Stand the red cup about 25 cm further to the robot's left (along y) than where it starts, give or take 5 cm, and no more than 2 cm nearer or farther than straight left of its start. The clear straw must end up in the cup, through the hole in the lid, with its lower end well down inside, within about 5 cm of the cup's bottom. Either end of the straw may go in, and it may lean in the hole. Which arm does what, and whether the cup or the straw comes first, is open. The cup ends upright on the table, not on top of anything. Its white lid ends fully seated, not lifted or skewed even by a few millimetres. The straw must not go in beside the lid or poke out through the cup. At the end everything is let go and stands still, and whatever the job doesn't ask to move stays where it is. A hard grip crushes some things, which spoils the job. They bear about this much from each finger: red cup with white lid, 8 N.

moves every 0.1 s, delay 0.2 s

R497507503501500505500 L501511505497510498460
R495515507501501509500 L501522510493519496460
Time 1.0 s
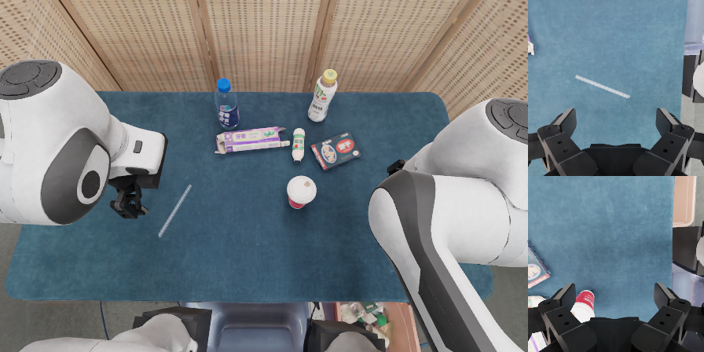C567 R565644294500600499494499400085e559556177 L440642300502600497497497400085e434556184

R491525511502501516500 L502534515490528494460
R488535514502501521500 L503542520487532493465
R486543517502500524500 L504546523486534493481
R484548519502500525500 L504546525485534493490
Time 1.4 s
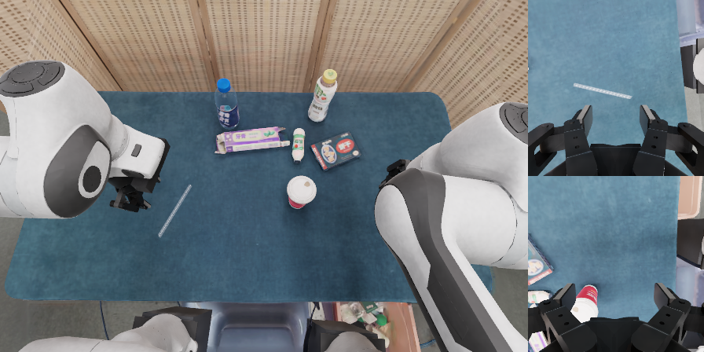C567 R563647296489599502492501400085e561555179 L440648301505600491474493404042e433554192

R484549520502501526500 L504545526485534493500
R484550521501501526500 L504544526486534493500
R485549521501501525500 L505544526486534492500
R486549522501501525500 L506544525486534492500
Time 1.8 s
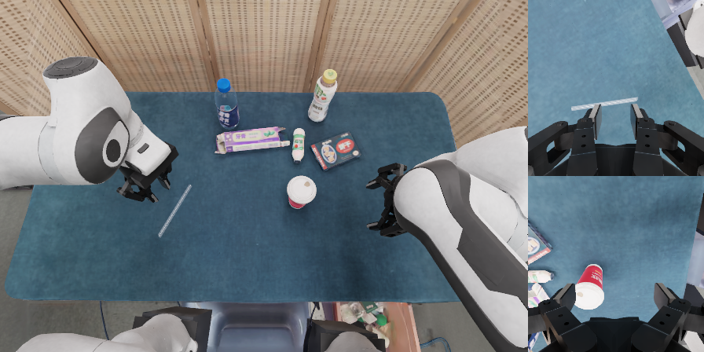C567 R559658300463593505491502400085e566552189 L440660306506597476442484420032e432550212

R487549522502501524500 L506543524486534492500
R488549523502501523500 L506543523486534492500
R491549525502501522500 L506542522485534492500
R491549525501500523500 L505542521484534492500
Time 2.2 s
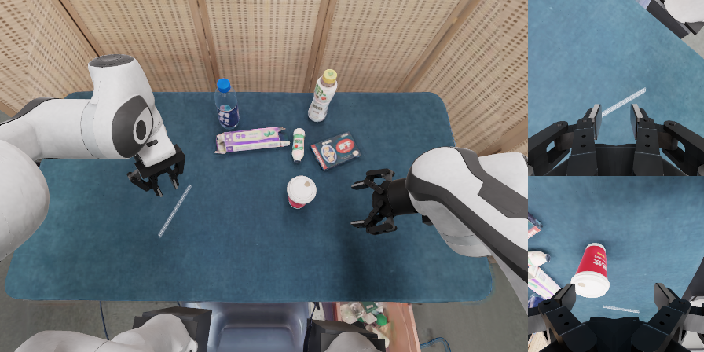C567 R553670304438578509489502401085e570550206 L440672312502593464416482448032e436550233

R491549526501500523500 L504542521484534492500
R492550526501500523500 L504542521485534493500
R493550525501499521500 L503542521485535493500
R494549523501499520500 L502542521485536494500
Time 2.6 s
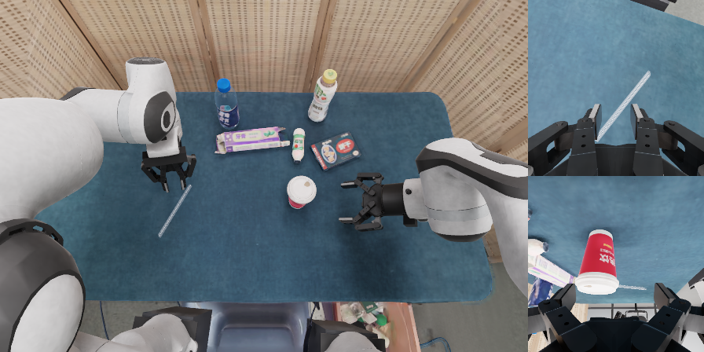C567 R549680309420559512486502401085e568552230 L441684318496588453403486482032e440556251

R496544521502500518500 L501541521485536495500
R497539519502500516500 L500541521486535495500
R497531516502500513500 L500536518487530496500
R497524514502501511500 L499530515489526496500
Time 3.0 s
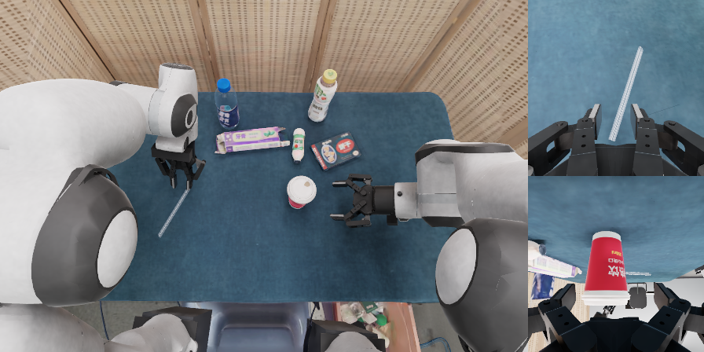C567 R546691314411543512486500401085e566561254 L441696323484583447402494519032e444564265

R498515511502501507500 L498519510492517498500
R498509508501501505500 L498509507495510499500
R499505506501501503500 L497502503496505500500
R499503506 L497499502497504501500
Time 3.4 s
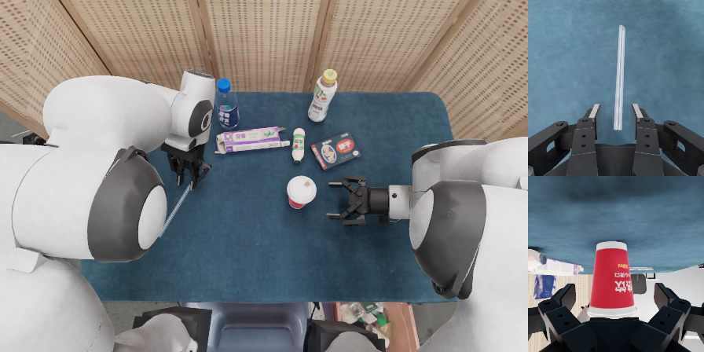C567 R546697316408536512486499401085e566568264 L442704327477580445407499538032e447571273

R499503505 L497499501497503501500
R499503504 L498500500497503501500
R500504503
R500505502 L500502500
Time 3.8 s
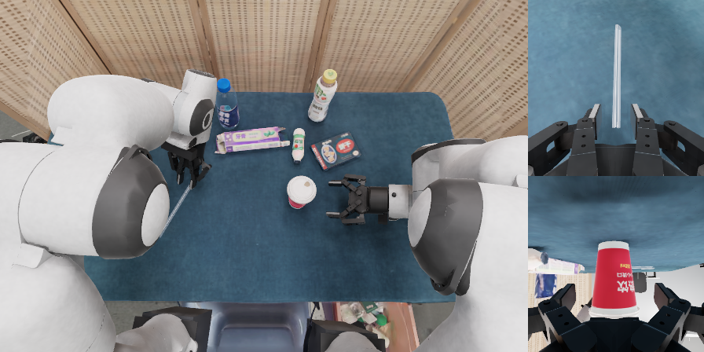C567 R545696317407535513486499401085e566569265 L441703327476579444408500540032e447572274

R501505501 L500503500
R500503500 L499502500
hold
hold
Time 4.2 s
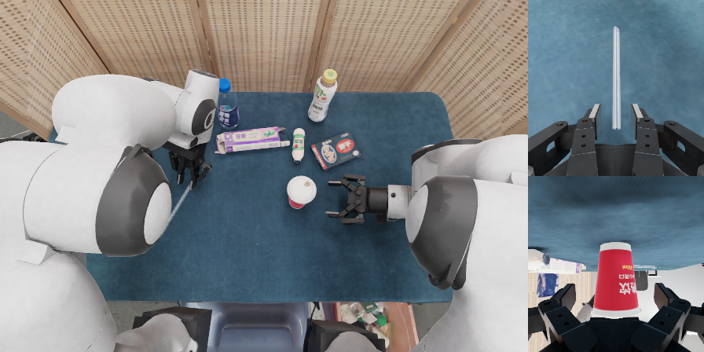C567 R546698317407534514485499401085e566570266 L441704327474578443409500541032e447572275

R500498500
R500498500
hold
hold
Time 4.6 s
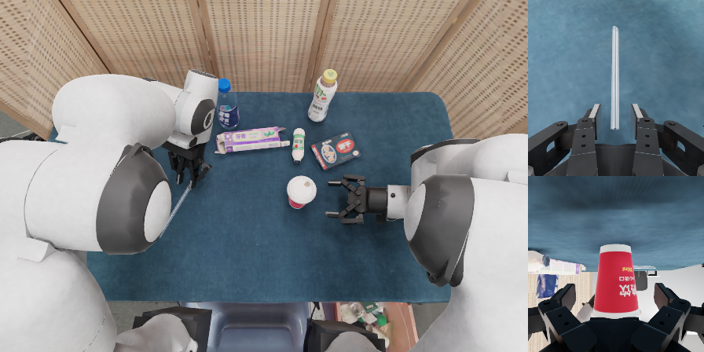C567 R546698317407534513486499401085e566570266 L441704327475578443409500541032e447573275

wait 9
L499500497
L498501495
L497502493
L496503491
L495504489
L495504490
L495505490
L495506491
L496506492
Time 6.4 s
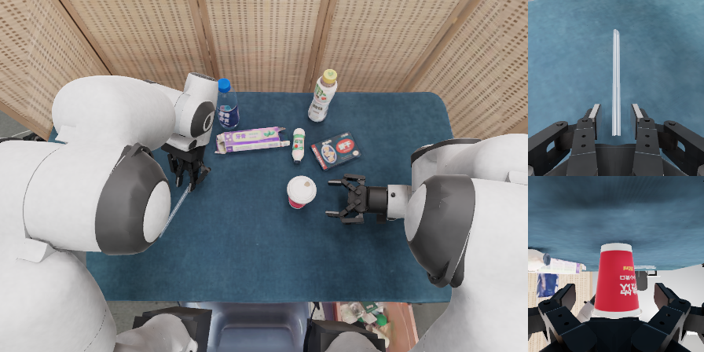C567 R546697318407534513486500401085e566570266 L440705324474577442409500541032e447572275

L496507492
L496508492e492495496
L496507493e492495497
L497509494503499499500
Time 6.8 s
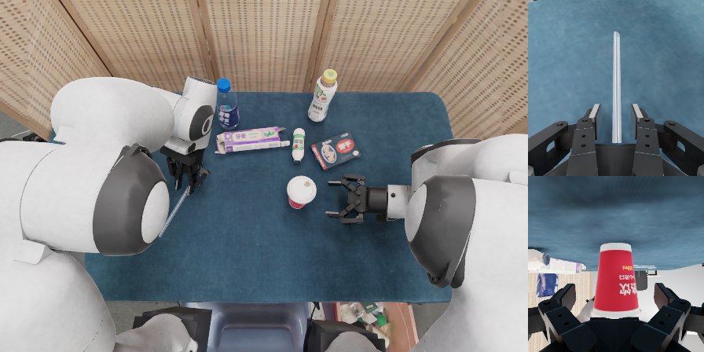C567 R545697317407534514486500401085e566570266 L439706323474577442409501541032e446572275

L499510496503499500500
L500510497503499500500
L501510498503499500500
L501511498
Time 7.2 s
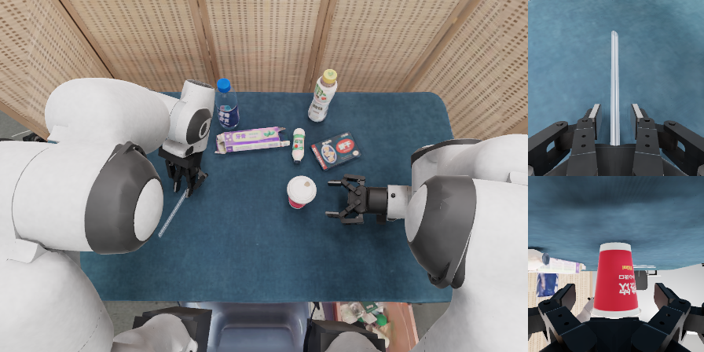C567 R545697317407534514485500401085e566570266 L438707321475577442409501542032e445572275

L501512499
L501514499
L500515499
L500516499
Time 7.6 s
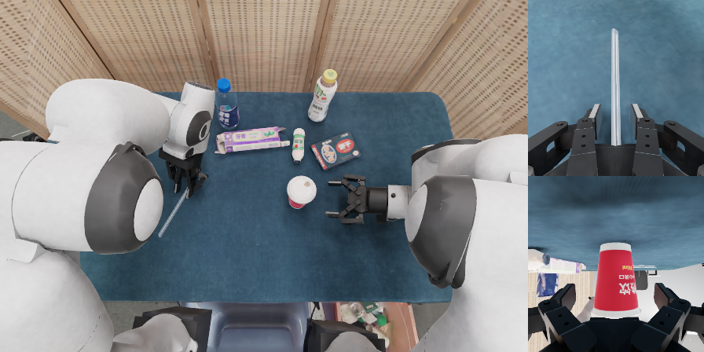C567 R546697317407534514485500401085e566570266 L438708321475578443409501542032e445572275

L500518500
L500518500
L501519500
L501519500
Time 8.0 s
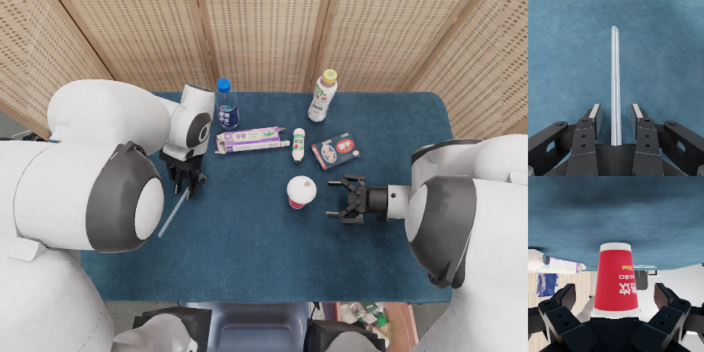C567 R546697317407534514485500401085e566570266 L438710321475578443409502542032e445572275

L501519501
L500500500500500500500
hold
hold
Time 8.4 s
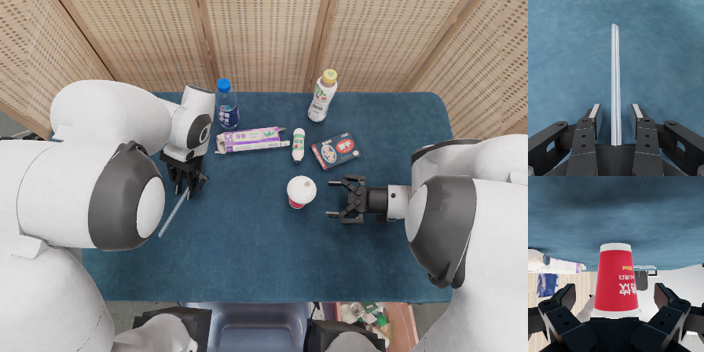C567 R546697317407534514485500401085e566570266 L438711321475578443409501542032e445573276

hold
R489501502 L500500500500500500467
R478502503 L500500500500500500467
R463503506 L500500500500500500469
R451502509 L501501499500499500485
R448501510
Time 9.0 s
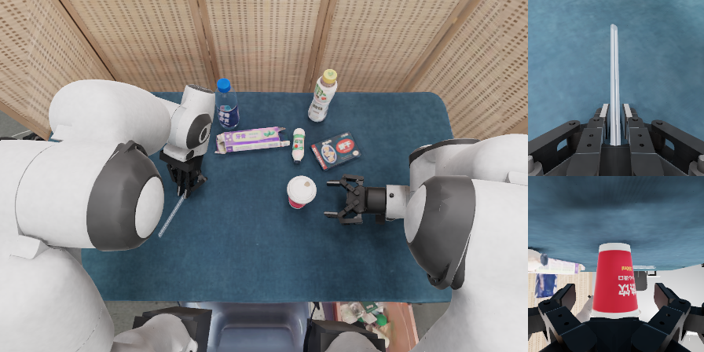C567 R542698318407534513486500401085e565570266 L438711321475578443409501542003e445573276

R451500509
R463499508
R474499507
R486499505
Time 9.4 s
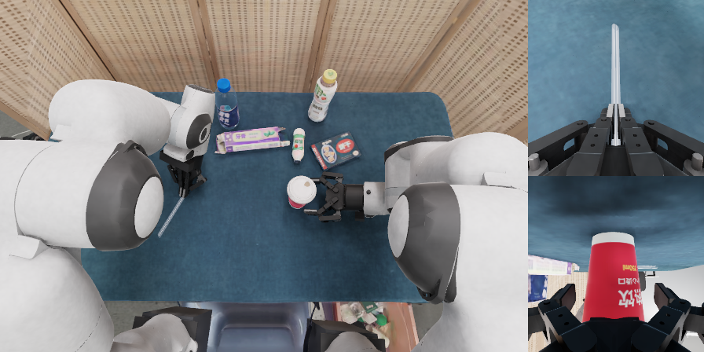C567 R527698319407534512488500401085e561569265 L438711321475578443409501542004e445573276

R494499505
R498499504
R498499504
R498499504
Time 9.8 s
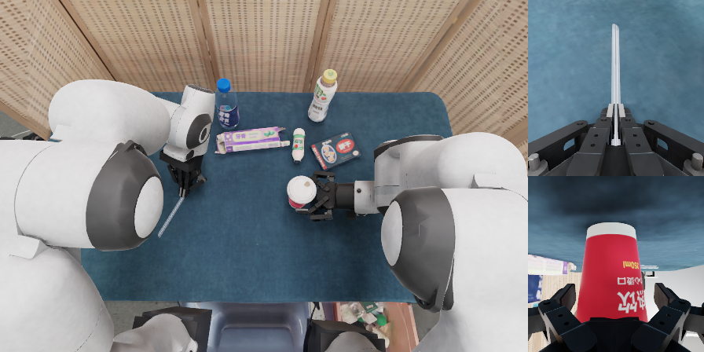C567 R524698319407535511488500401085e559569265 L438711321475578443409501542004e445573276

R498499504
R498499503
R498500502
R498500501
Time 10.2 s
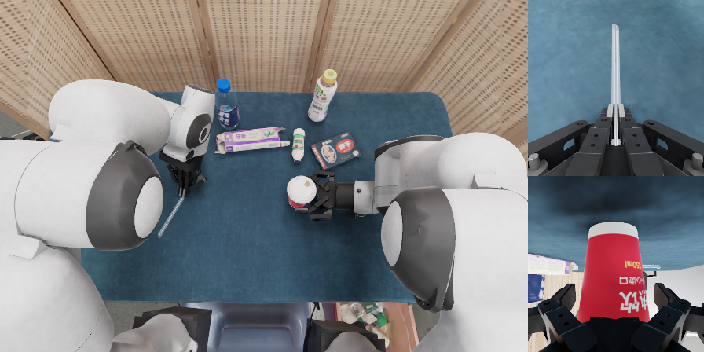C567 R524698320407534513486500401085e559569265 L438711321475578443409501542004e445573276

hold
hold
hold
hold
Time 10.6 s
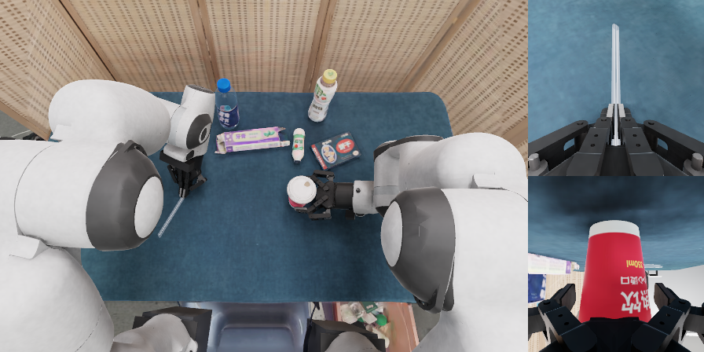C567 R523698320407534513485499401085e559569264 L438711321475578443409501542003e445573276

hold
R501500500500500500484
R501500500500500500484
R501500500500500500485
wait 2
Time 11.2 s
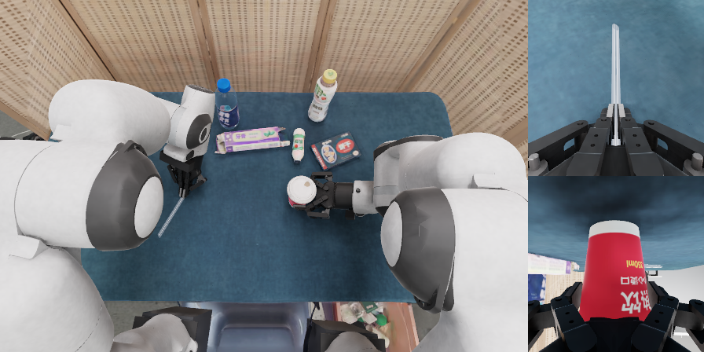C567 R524698320407534513485499401069e559568264 L438711321475578443409501542003e445573276

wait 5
R500497500 L504488503
R500493500 L508475505
R500487500 L502462511503494501497
R499481499 L495450518506488503497
R498478498 L483445521510479505497
R496477496 L471445520513472506497
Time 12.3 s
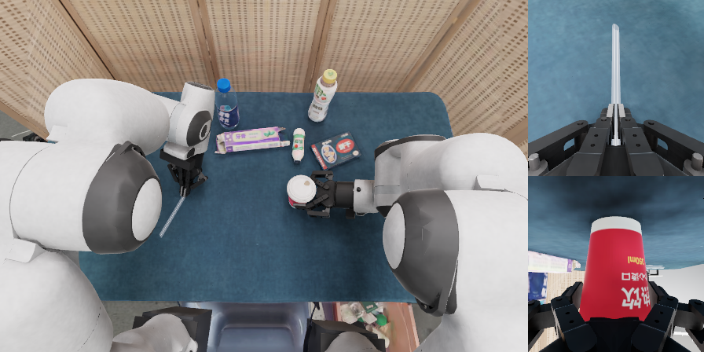C567 R523696321407534514485499401069e559567263 L440705322477579442407500537003e444570273

R493482495 L463447515514468506497
R489488494 L459449510514467506497
R485495493500497499500 L461451501514467506497
R481499493499496499500 L464451495515467506497
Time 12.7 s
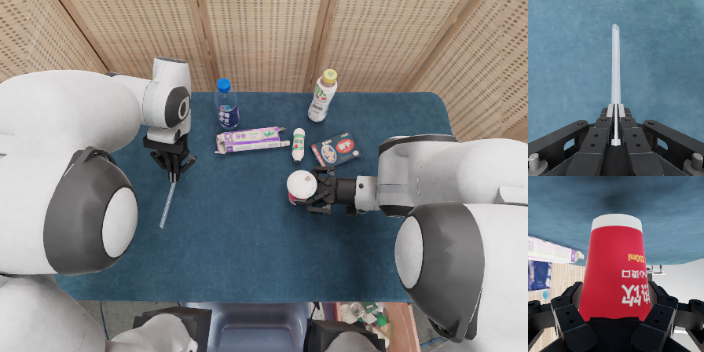C567 R523690322407533516483500402069e560564258 L431691329489585448401491506003e440564266

R478502495499497499500 L469451490515467507497
R476502497 L471452488516467507497
R474502499 L475453484517467507497
R472501499 L477454481517467506497
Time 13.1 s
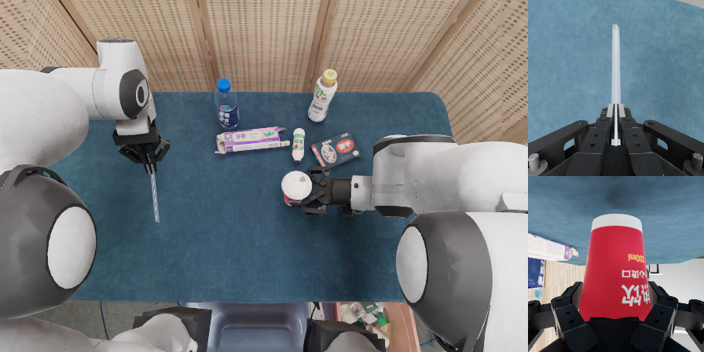C567 R518689321407533514485500401069e558563257 L420678328499590457406484469003e435557254

R470500499 L480455477517467506497
R469500499 L483456475517467506497
R468499500 L488459472517467506497
R468499500 L491461470517467507497
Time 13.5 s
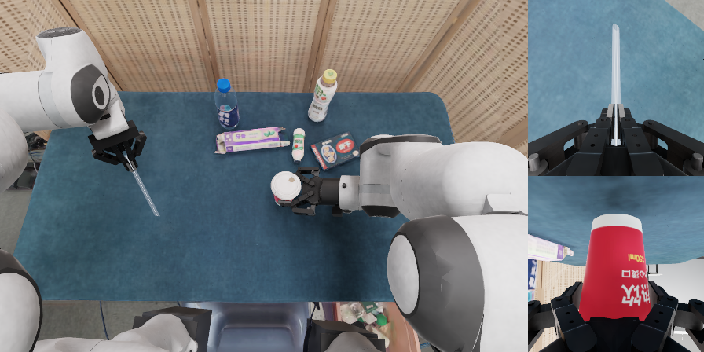C567 R510690320407534514485499401069e556563256 L413666324504596471424484436003e432551236

R467499500 L495464467517468507497
R466500499 L497466465517468508497
R466500499 L501469466515469511497
R465500500 L506471468512469514497
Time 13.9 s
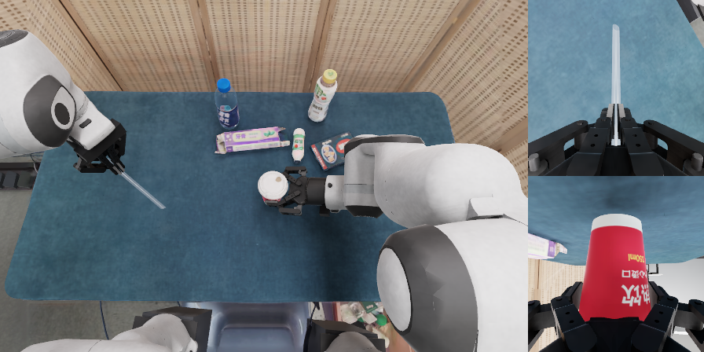C567 R501689320407534514485499401069e553562256 L413655317507599487454492412003e432549216

R465500500 L513473476505471518497
R465500501 L517475483498472521497
R465500502 L520477489493472522497
R464500504 L520478495490472522497
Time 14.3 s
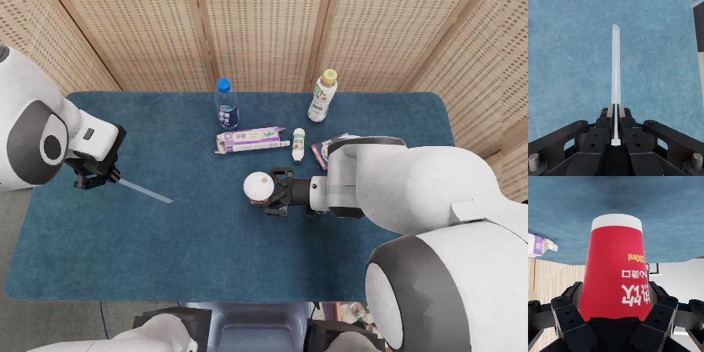C567 R491689319407534514485499401069e550562255 L418647309498600494487494401003e436551200

R464500505 L520477500489471522497
R465501505 L520478505488471522497
R465502505 L522480511487471522497
R466503505 L524482515487471522497
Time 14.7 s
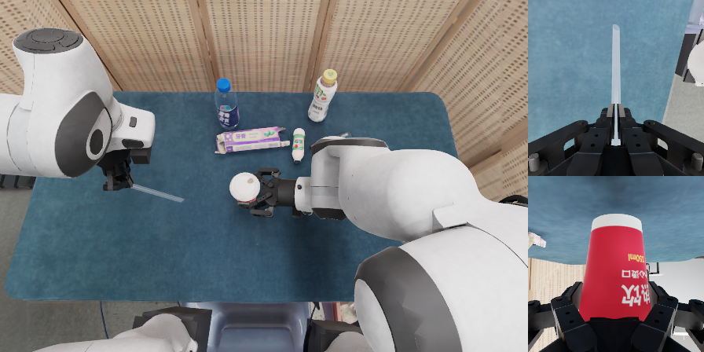C567 R482689318407534514485499401069e547562254 L429642305484597480520483404003e440550202

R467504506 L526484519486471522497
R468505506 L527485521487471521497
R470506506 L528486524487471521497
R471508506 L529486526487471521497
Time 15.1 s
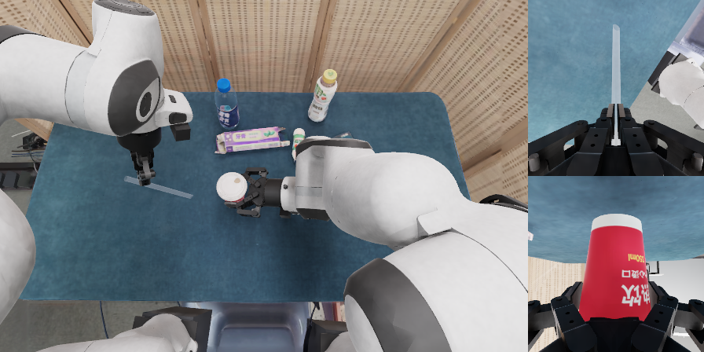C567 R474688318407534514485499401069e544562253 L440638306477589460553477418003e442549217

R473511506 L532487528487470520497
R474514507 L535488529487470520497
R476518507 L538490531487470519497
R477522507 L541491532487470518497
